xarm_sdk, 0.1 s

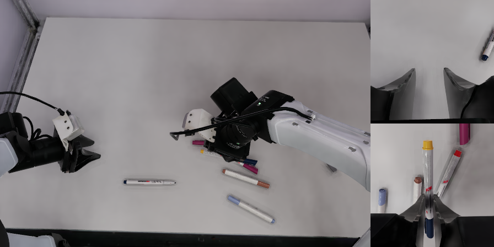R 262 -55 68, 5 35 -94, 98 -19 -2, 9. L 273 283 63, 45 -77 -45, -86 -51 2, 34. Camera -21 40 780, 46 1 -89, 3 -100 0
right.set_servo_cartesian([262.3, -54.6, 68.2, -179.0, -20.5, 78.6])
right.set_gripper_position(80)
left.set_servo_cartesian([273.3, 282.9, 63.2, 177.6, -63.5, -57.2])
left.set_gripper_position(305)

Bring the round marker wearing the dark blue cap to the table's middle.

right.set_servo_cartesian([267.1, -12.4, 60.7, -179.7, -19.1, 80.9])
right.set_gripper_position(0)
left.set_servo_cartesian([273.2, 282.9, 63.1, 177.6, -63.5, -57.1])
left.set_gripper_position(300)
